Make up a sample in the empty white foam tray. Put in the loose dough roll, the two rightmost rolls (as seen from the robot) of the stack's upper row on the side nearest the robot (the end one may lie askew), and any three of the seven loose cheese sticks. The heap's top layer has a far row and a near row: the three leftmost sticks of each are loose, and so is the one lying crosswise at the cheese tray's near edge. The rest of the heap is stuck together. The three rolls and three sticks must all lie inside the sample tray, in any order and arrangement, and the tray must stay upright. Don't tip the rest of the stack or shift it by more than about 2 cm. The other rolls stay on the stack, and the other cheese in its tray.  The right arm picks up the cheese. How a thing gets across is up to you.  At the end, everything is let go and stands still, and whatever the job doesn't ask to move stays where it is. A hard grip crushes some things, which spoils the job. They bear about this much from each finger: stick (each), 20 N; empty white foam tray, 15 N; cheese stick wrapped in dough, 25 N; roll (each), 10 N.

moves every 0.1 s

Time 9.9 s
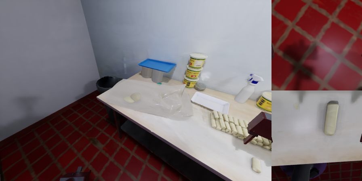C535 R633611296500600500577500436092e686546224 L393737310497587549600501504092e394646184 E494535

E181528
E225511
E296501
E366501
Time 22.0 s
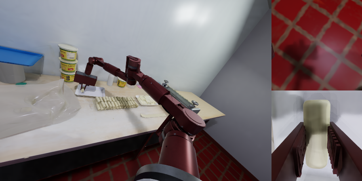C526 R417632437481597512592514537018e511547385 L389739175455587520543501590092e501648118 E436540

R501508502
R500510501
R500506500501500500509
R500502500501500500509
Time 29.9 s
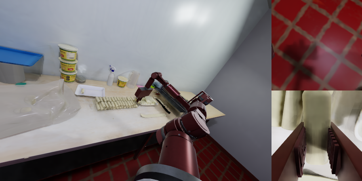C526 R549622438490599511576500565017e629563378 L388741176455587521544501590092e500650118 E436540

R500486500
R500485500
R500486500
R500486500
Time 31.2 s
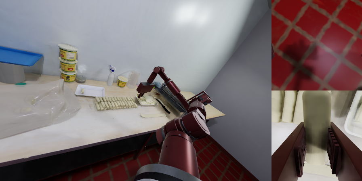C526 R547610438490599512576500565017e625562381 L388741176455587521544501590092e500650118 E436540

R473500511500502500500e480489517
R459500515500503500500e470484524
R447501518500504500500e459480529
R435502518501505499500e449478531
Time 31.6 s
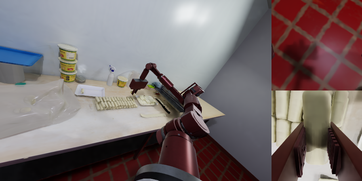C526 R532610444490599512579500561017e614556389 L388741176455587521544501590092e500650118 E436540

R426505516501505499500e439477531
R419507513501506500500e432477527
R415510508502507499500e426479522
R410512502503506500500e421482516
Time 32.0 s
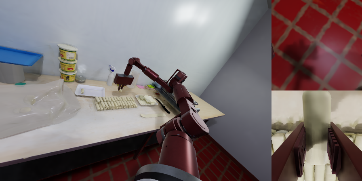C526 R493614449492598516586499551017e581546400 L388741176455587521543501590092e500650118 E436540

R409513498504506500500e419484509
R410514492504506501500e419487502
R411515486504505501500e420491495
R418515482504505502500e426495489
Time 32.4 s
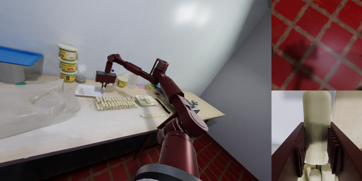C526 R456620445492597522591498542017e548541399 L388741176455587520543501590092e500650118 E436540

R427513479504504503500e437497486
R436511479504504503500e444499484
R448509481504503502500e455500484
R462507484503502502500e467500487
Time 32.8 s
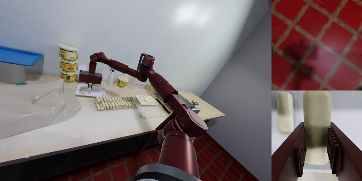C526 R430622435489595528593500537017e527538393 L389739175455587520543501590092e501648118 E436540

R478504490e482500492
R492501496e493500497
hold
hold
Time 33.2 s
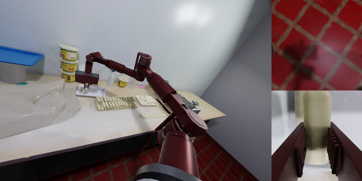C526 R427625433489595528593500537017e523541391 L388741176455587520543501590092e500650118 E436540

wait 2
R499505503
R499511504
R499513504
R499513504
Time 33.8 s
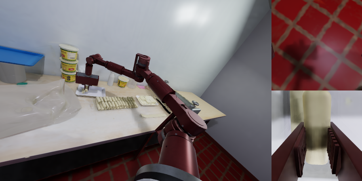C526 R426627435489595528593500536017e521541391 L389739175455587520543501590092e501648118 E436540

R499513505
R499513505
R499507502
R500507500
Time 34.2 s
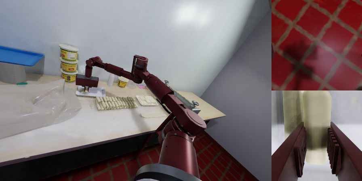C526 R426632436489595528593500536017e520543391 L389739175455587520543501590092e501648118 E436540

R500510500
R500506500500500500514
R500501500500500500511
hold
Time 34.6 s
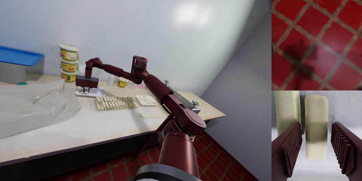C526 R426634436489595529593500537029e520544391 L389739175455587520543501590092e501648118 E436540

hold
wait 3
R501493499
R501488498
R501487497
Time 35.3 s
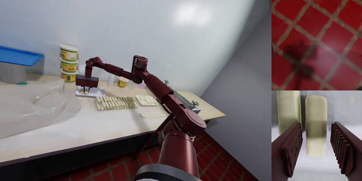C526 R426632436489595529593500537028e520543391 L389739175455587520543501590092e501648118 E436540

R501486497
R501488498
R501488498
R501486498
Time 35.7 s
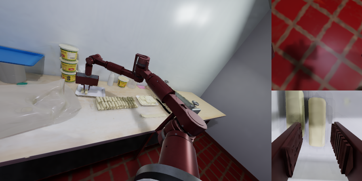C526 R426626435489595528593500537028e521541391 L389739175455587520543501590092e501648118 E436540

R501486498
R501488498
R501493499
R501498500
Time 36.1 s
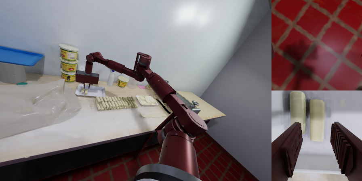C526 R426623434489595529593500537028e522539391 L389739175455587520543501590092e501648118 E436540

hold
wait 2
R504498503e504499501
R516494511e514497506
R534489521499500499500e529495511
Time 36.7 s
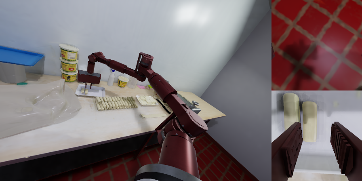C526 R430624436489595528593500536028e525540392 L388741176455587520543501590092e500650118 E436540

R550485529e543495514
R564482533498501500500e557495516
R577483533497502500500e568497514
R585485528496501501500e576501510
